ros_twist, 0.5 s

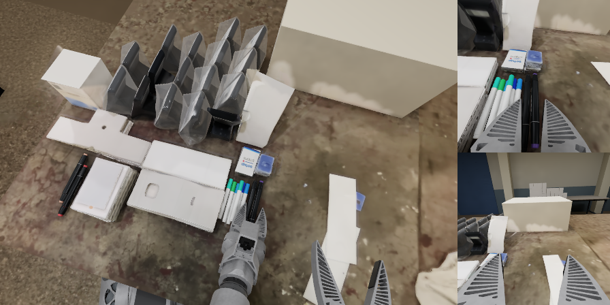R 329 -458 224, 87 -32 -37, -36 -93 -5, 119. L 448 -312 26, 66 -33 -67, -37 -92 9, 41. Camera 386 -205 710, 34 -7 -94, -8 -100 5

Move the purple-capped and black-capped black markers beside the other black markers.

right_twist: {linear: {x: 0.000, y: 0.000, z: 0.000}, angular: {x: 0.00, y: 0.00, z: 0.00}}
right_gripper: {position: 0.119}
left_twist: {linear: {x: 0.024, y: -0.026, z: -0.010}, angular: {x: 0.00, y: 0.00, z: 0.00}}
left_gripper: {position: 0.042}
